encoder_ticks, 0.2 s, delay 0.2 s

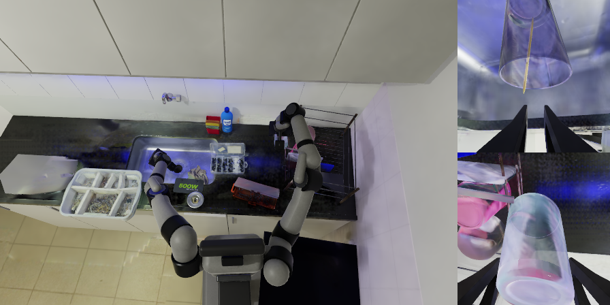R joints 46 170 59 -57 13 -73 -57, 560 -262 230, 15 -20 -97, 17 97 -17, 63. L joints -56 27 -71 -35 -48 2 -50, 560 443 0, 21 57 -79, -93 38 3, 15. Camera -92 -3 1282, 47 0 -88, -4 -100 -2
2574,3979,2724,1394,2194,1219,1401,63,1410,2355,1245,1651,1504,2075,1473,15

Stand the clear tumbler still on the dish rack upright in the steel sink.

2563,3977,2762,1457,2331,1184,1239,48,1322,2487,1199,1441,1655,2085,1402,89
